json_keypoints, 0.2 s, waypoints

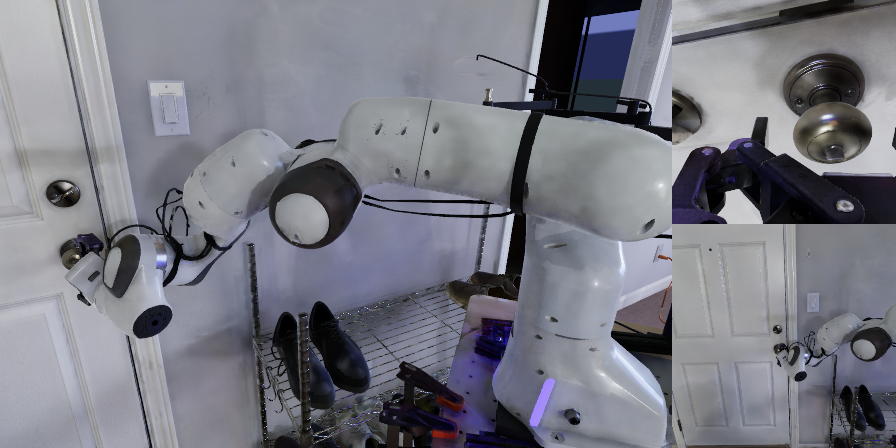R 947 47 105, 97 -24 8, 12 16 -98, 87. Camera 86 527 471, 39 -86 -34, -91 -41 0
{"arm": {"points": [831.1, 75.3, 95.3, 941.0, 38.0, 156.9, 953.6, 55.6, 52.1]}}

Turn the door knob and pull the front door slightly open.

{"arm": {"points": [830.9, 75.6, 95.4, 943.1, 41.6, 137.8, 951.0, 52.3, 71.5]}}
